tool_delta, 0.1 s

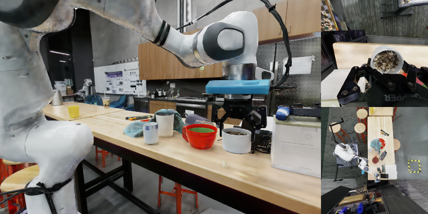R 222 174 447, 0 100 -1, -79 1 61, 82. Camera 288, -1 16 99, 100 4 0

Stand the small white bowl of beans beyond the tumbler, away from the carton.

R498553476499499499459
